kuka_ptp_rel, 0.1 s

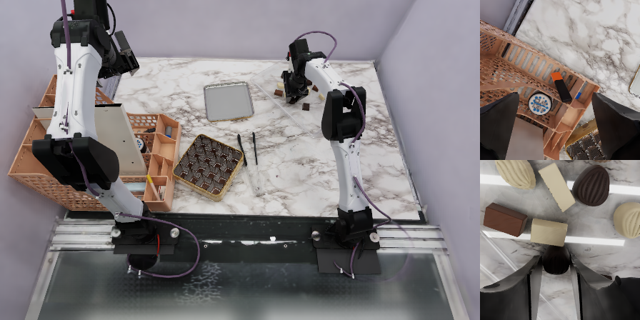R joints 14 145 130 -51 2 4, 545 -183 19, 40 6 -91, 14 -99 -1, 30. L joints 4 94 110 -68 -16 -20, 373 377 292, 55 33 -77, 52 -86 0, 85. Camera -189 15 839, 48 1 -88, 2 -100 0

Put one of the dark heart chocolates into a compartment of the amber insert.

R: PTP_REL {A1 0.12, A2 -1.73, A3 -0.82, A4 0.53, A5 0.08, A6 -0.03}
R: GRIP(0.0)
L: GRIP(85.8)
